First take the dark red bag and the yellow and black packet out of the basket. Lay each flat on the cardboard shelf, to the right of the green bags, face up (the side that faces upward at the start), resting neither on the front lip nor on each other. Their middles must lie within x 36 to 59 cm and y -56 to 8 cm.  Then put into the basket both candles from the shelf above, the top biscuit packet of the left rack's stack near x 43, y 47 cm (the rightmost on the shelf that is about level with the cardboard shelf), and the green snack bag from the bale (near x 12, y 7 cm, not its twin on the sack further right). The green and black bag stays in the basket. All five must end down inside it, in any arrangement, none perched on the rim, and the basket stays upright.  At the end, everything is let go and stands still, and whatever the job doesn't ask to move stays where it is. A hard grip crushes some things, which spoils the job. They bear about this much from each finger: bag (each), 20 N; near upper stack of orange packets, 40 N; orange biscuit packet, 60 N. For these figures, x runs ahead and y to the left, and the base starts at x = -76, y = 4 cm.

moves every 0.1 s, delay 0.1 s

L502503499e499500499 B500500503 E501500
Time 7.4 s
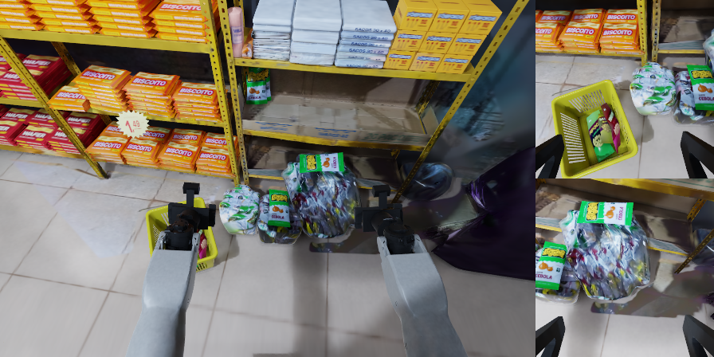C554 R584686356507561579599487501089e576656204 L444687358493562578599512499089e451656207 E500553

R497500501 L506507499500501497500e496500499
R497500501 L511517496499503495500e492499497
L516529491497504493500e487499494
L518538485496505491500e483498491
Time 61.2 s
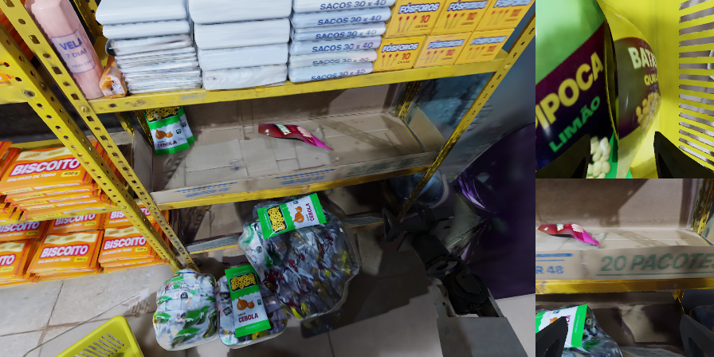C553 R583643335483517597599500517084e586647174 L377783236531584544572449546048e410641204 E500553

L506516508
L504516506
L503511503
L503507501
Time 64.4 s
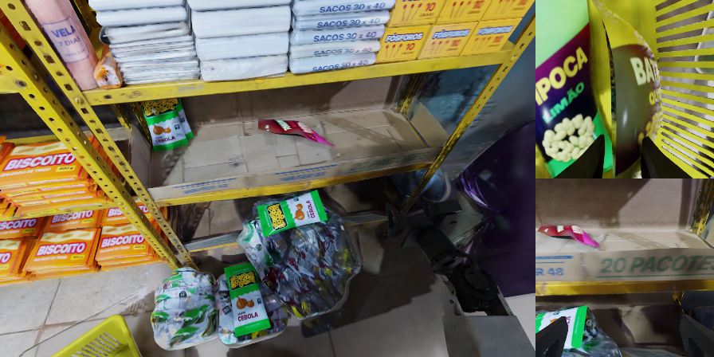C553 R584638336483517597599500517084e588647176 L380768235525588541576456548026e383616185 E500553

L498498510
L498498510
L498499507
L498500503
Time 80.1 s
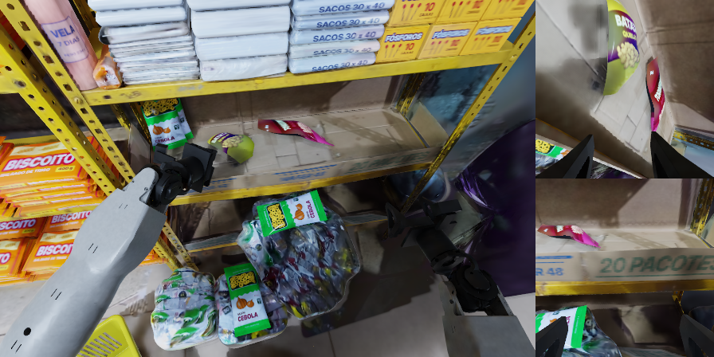C553 R584638336483517597599500517084e588647176 L466633365529556578530417548043e402634229 E500553

L501521468501504500500
L499520476
L500521478500503500500
L500521478501505500500
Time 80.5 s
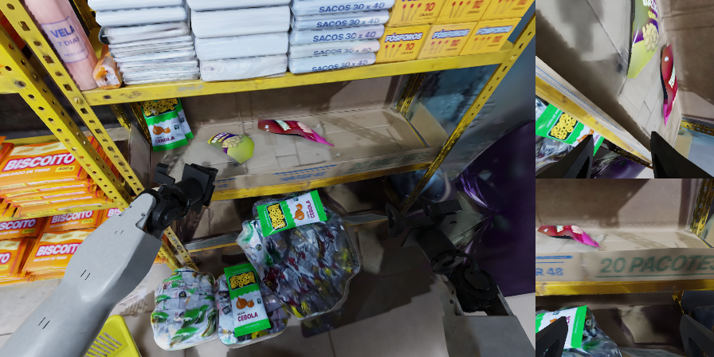C553 R584638336483517597599500517084e588647176 L467640355533555577530417547043e399633219 E500553

L499526472501505500500
L499523479499503501500e500502475
L499524481500504500505e504505476
L501524482502505499505
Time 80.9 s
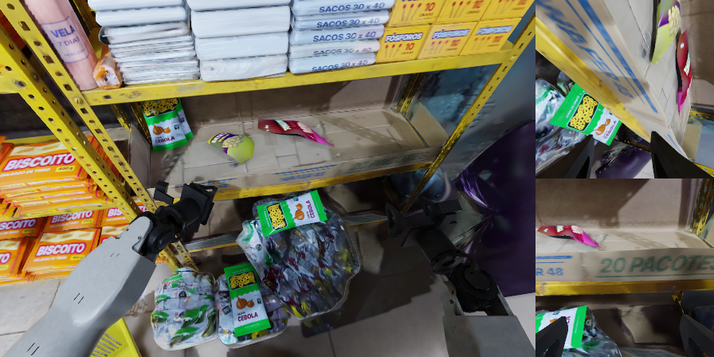C553 R584638336483517597599500517084e588647176 L466648346537554575533417544044e396632209 E500553

L500532477501505499500
L499529480498503501500
L497526484499504501500
L498526485502505500500e503502482
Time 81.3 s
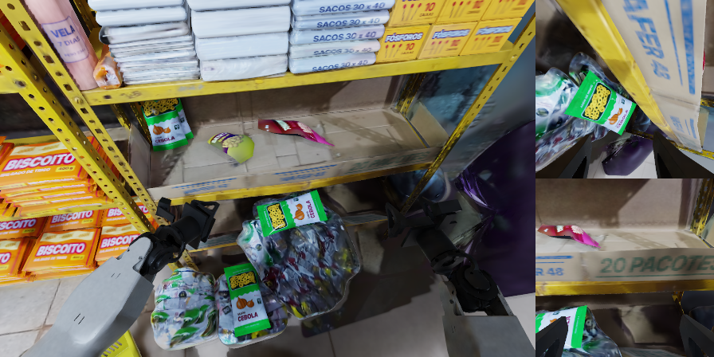C553 R584638336483517597599500517084e588647176 L466658339542553574534416541047e396632201 E500553

L497532482502506500500e503501479
L497530484499503500500
L501529484499504499500
L500528486501505499500
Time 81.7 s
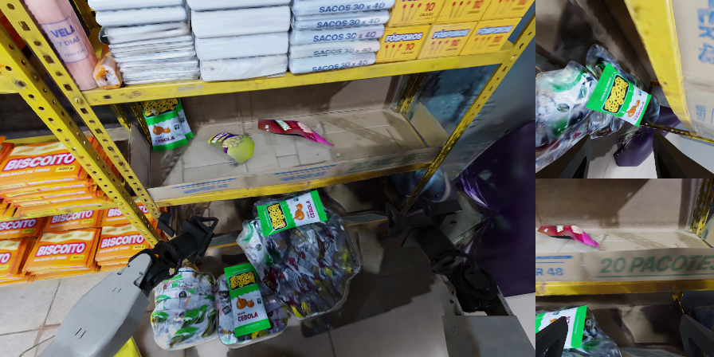C553 R584638336483517597599500517084e588647176 L465668333546552571537415538047e396631195 E500553

L498534484501506500500
L497528487499504501500
L497528487500504501500
L497529488502506500500
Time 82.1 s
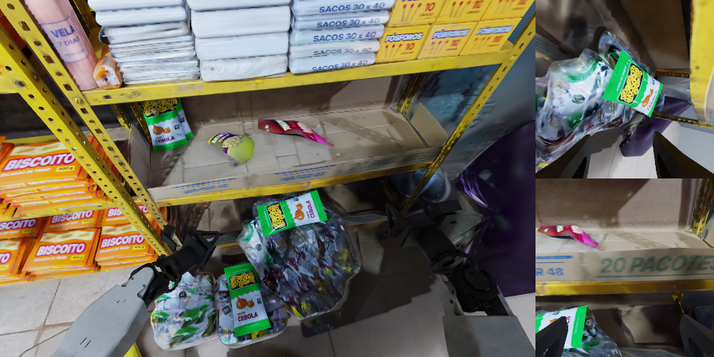C553 R584638336483517597599500517084e588647176 L465678328551551569539414534047e396630192 E500553

L496535486501507500500
L495527489499504501500
L497525490500504500500
L499527489502506499500
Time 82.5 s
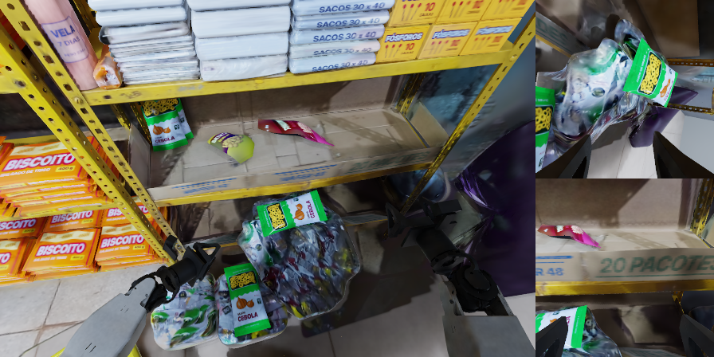C553 R584638336483517597599500517084e588647176 L464689324556550566541414530047e395630192 E500553

L496536486501506500500
L495526491500503501500
L497524491501504500500
L499527489502506499500
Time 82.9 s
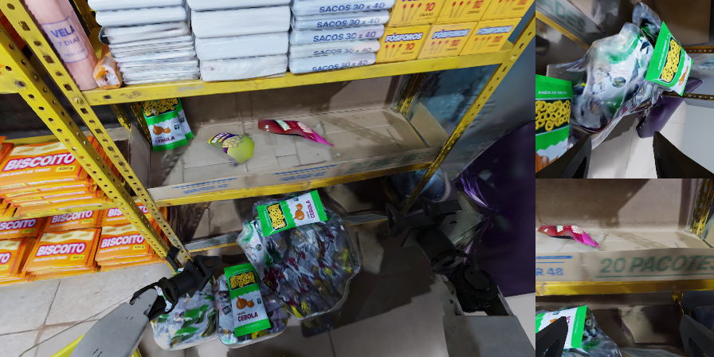C553 R584638336483517597599500517084e588647176 L463700319561549563543413526047e395630192 E500553

L497536487501506500500
L496526492500504501500
L498523492500504500500
L500525491502505499500
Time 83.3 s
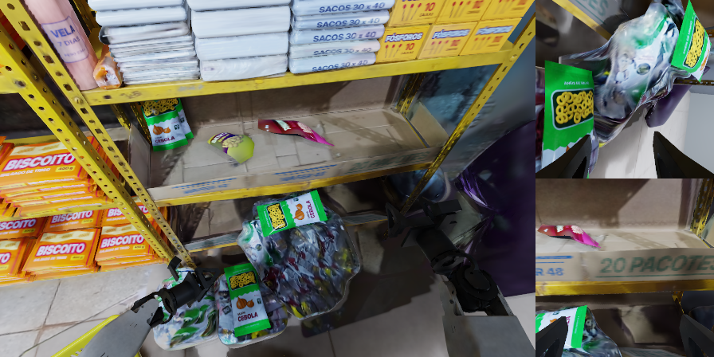C553 R584638336483517597599500517084e588647176 L462711314565549558545413522047e396631193 E500553

L498532490501505499500
L498526491500504500500
L500520493500504500500
L500516495501504499500
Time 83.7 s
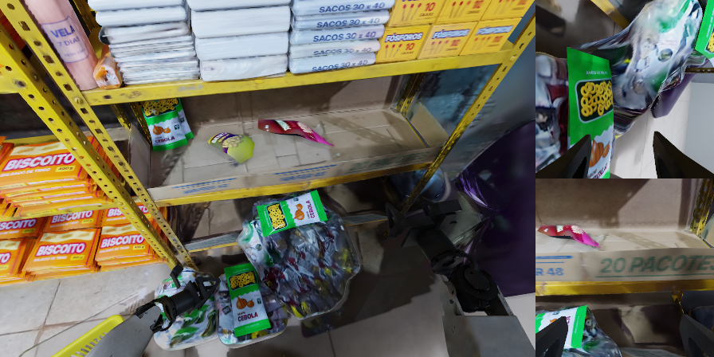C553 R584638336483517597599500517084e588647176 L461722309569548554546413518047e398632195 E500553

L500514498502503499500
L499514498
L501511497500502500500
L502509497
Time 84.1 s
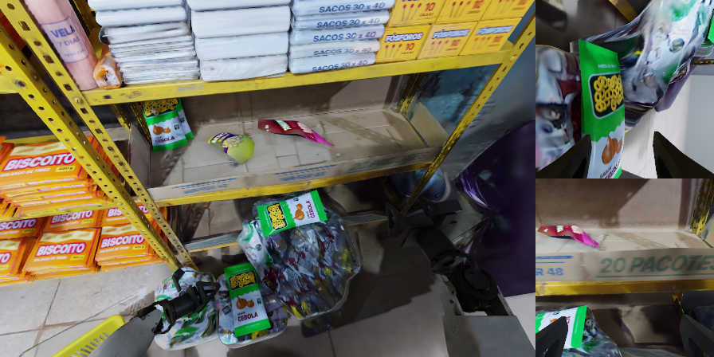C553 R584638336483517597599500517084e588647176 L461727307571547552546413515047e399633197 E500553

L501507499
L501507499501501499500
L501507498
L501508498501502499500
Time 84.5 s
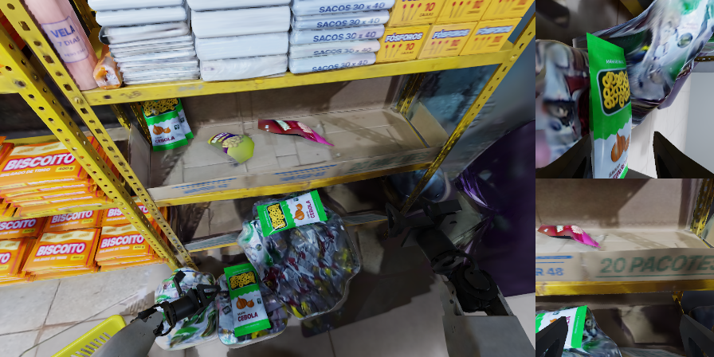C553 R584638336483517597599500517084e588647176 L461730306572546551546412515047e400634198 E500553

L501505499
L501503501
L502500501
L502500501
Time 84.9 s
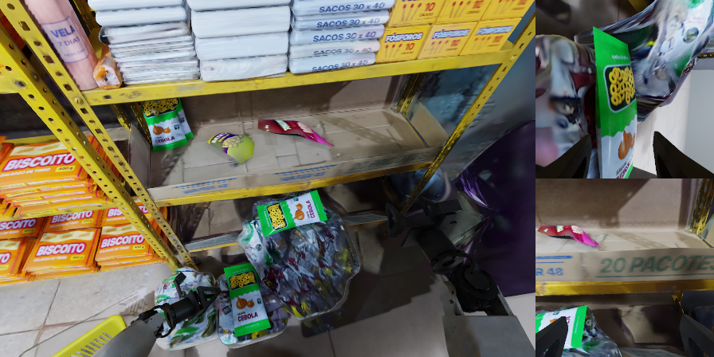C553 R584638336483517597599500517084e588647176 L461731305573546550546412514047e400635199 E500553

hold
hold
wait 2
L507511505
L514521510
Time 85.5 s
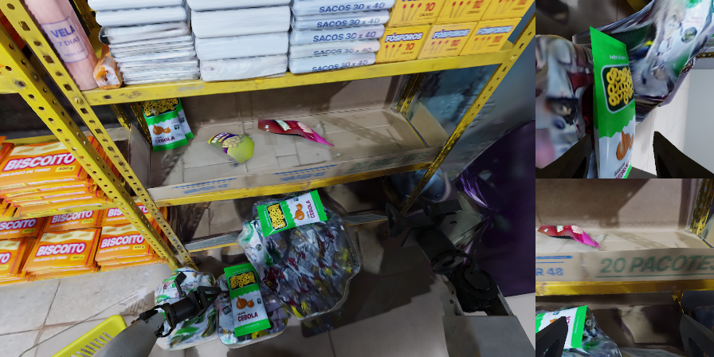C553 R584638336483517597599500517084e588647176 L461732306574545550545412513047e402636200 E500553

L518524513
L519519513
L514514512
L510511510
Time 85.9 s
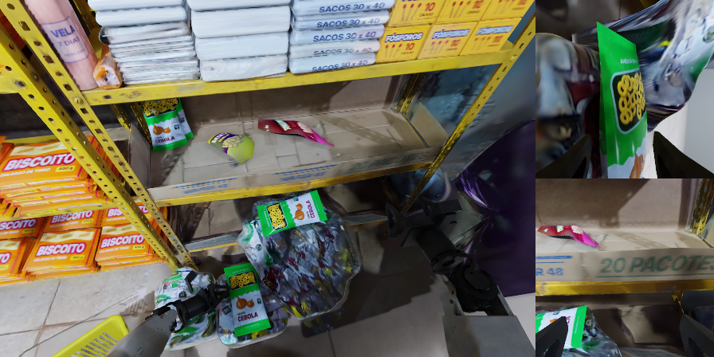C553 R584638336483517597599500517084e588647176 L468739309574545550545412513047e409640205 E500553

L508508508
L507508507
L507507506
L510507506
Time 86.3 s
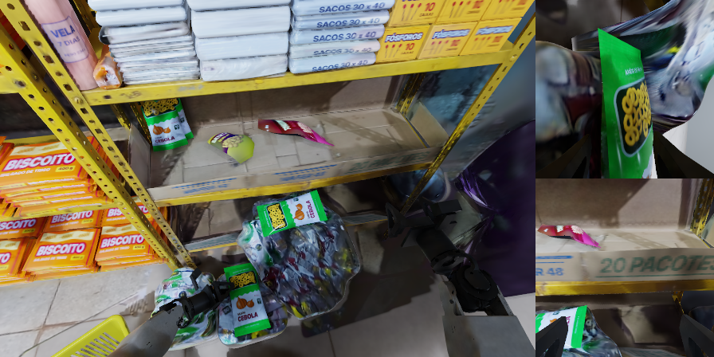C553 R584638336483517597599500517084e588647176 L470742312574545550545412513047e412643208 E500553

L507505503499500500495
L504504500499500501495
L502503498500501500494
L501503498500501500494
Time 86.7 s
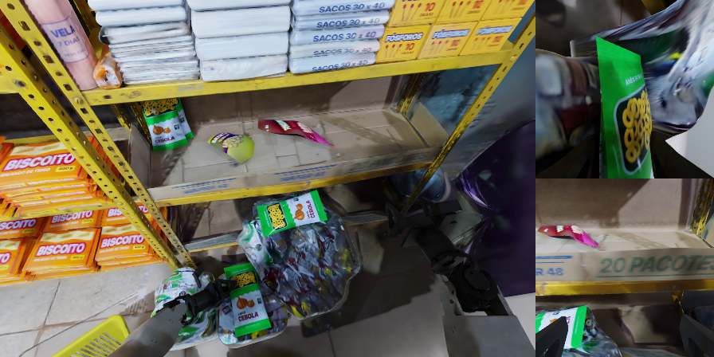C553 R584638336483517597599500517084e588647176 L472743314573545551546412513042e414643210 E500553

L501503498500500500494
L501502499499500500494
L501502499499500500494
L500502500500500500494
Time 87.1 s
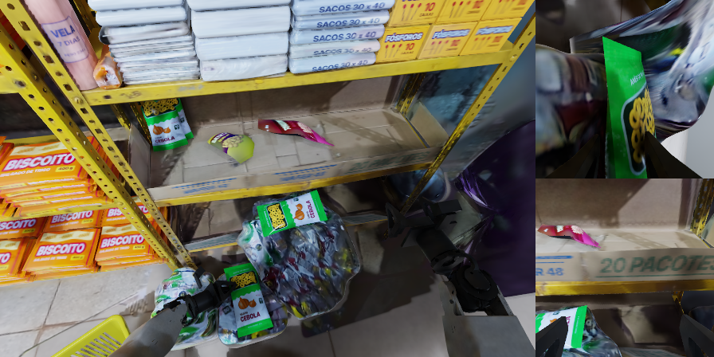C553 R584638336483517597599500517084e588647176 L472743313574546550546412513033e414643210 E500553

L500502500500500500494
L500502500500500500494
L500501500500500500494
L500501500500500500495
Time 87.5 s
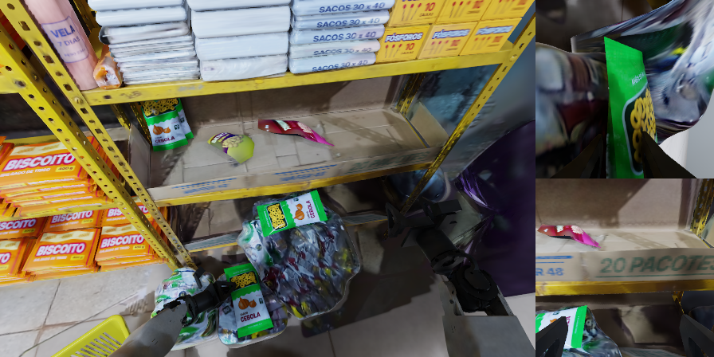C553 R584638336483517597599500517084e588647176 L472744313573546550546412513029e414643210 E500553

L500501500500500500495
L498495499500500500507
L496488497
L494477495
L492469495500500500500
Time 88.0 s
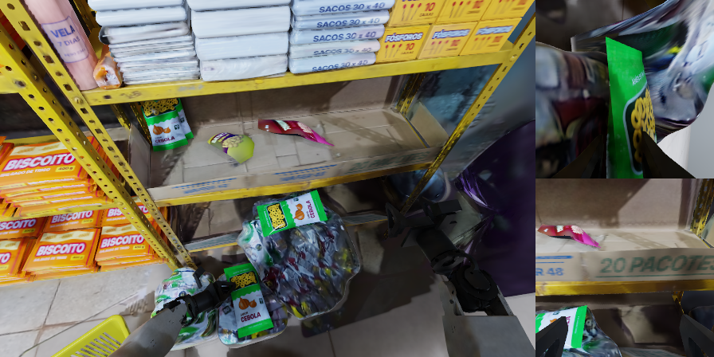C553 R584638336483517597599500517084e588647176 L472741313573547550547413514028e412642208 E500553

L489460493499500505500
L487454491498501508500
L487449488498502508500
L485450487498501509500
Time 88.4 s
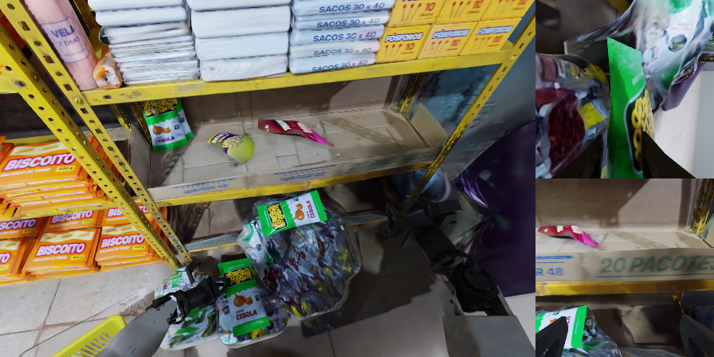C553 R584638336483517597599500517084e588647176 L469724312569552549552416515028e401635200 E500553

L487450488498501509500
L489450487497501508500
L494471491498501505500
L498491495
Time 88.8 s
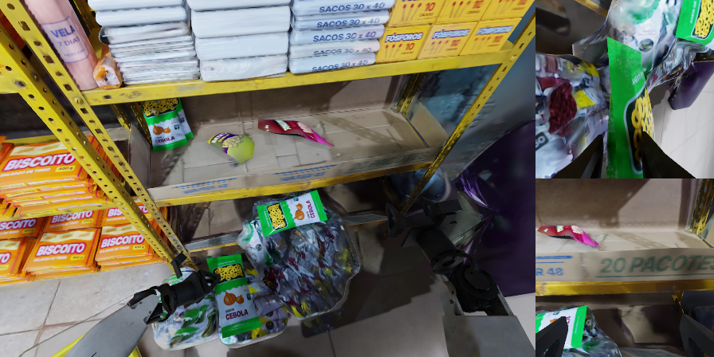C553 R584638336483517597599500517084e588647176 L464704309563562548562423518028e390625194 E500553

L500504497
L501503498
hold
hold
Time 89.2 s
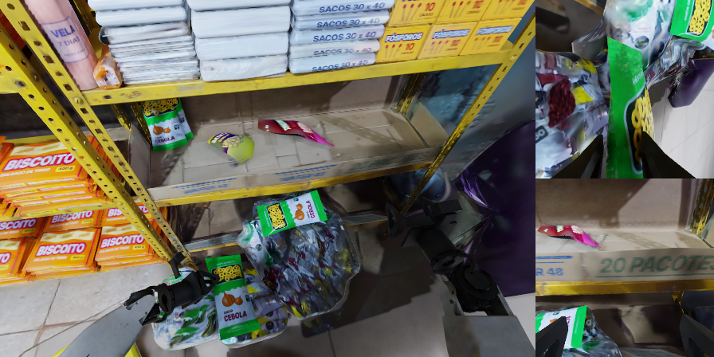C553 R584638336483517597599500517084e588647176 L464703307563562547562424518028e387622193 E500553

hold
L487502492501500499500
L475503483501499498500
L466507475
L474509479
L476507481500499500500
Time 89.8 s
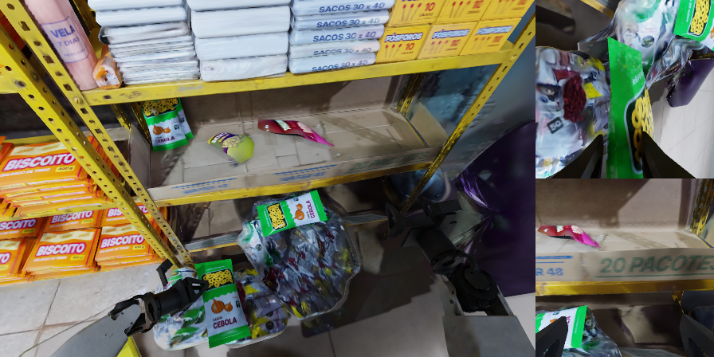C553 R584638336483517597599500517084e588647176 L455703302563561548561423518028e383617189 E500553

L473503482501498498500
L469505478
L476508480499500500500
L476507482499499499500
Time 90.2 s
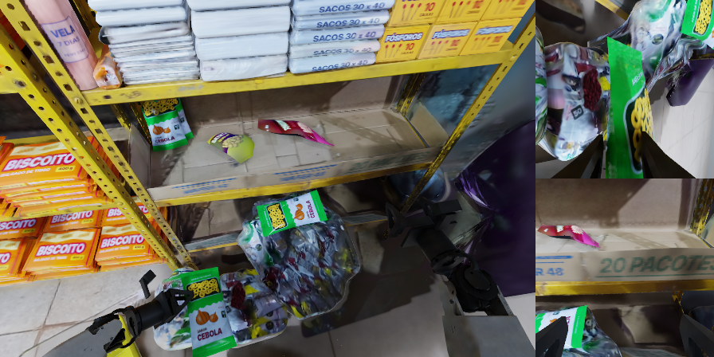C553 R584638336483517597599500517084e588647176 L445704295564559550559421518028e378610185 E500553

L473504481500498499500
L468505478500498499500
L476507480
L476508481499499500500
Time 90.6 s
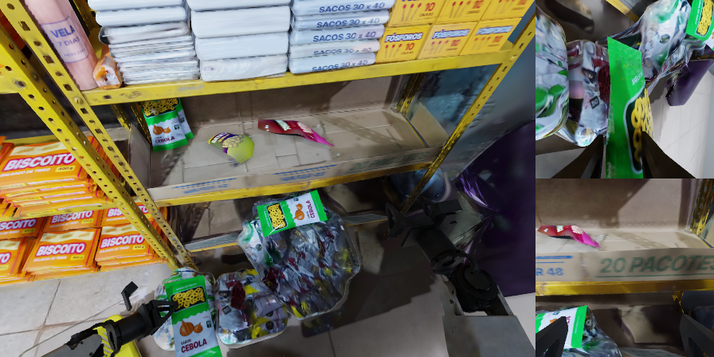C553 R584638336483517597599500517084e588647176 L435705288564558551557420519028e374603183 E500553

L473505482501498499500
L468505479
L475509480e489483502
L476508481498498500500e489483504
